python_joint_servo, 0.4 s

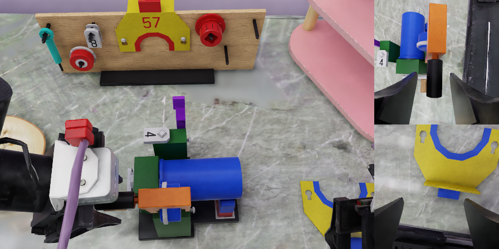R joints -1 29 26 -49 -7 -4, 159 -288 88, 61 11 -79, 12 -99 -5, 86. L joints -39 59 72 -56 34 35, 148 85 287, 11 -82 -57, -99 -6 -10, 49. Camera 5 -10 706, 51 1 -86, 1 -100 -1
right.servo_j([-0.013, 0.511, 0.455, -0.863, -0.121, -0.074])
right.gripper.move(0.086)
left.servo_j([-0.687, 1.029, 1.250, -0.986, 0.601, 0.618])
left.gripper.move(0.049)

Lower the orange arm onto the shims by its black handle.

right.servo_j([-0.096, 0.484, 0.389, -0.863, -0.055, -0.069])
right.gripper.move(0.087)
left.gripper.move(0.048)
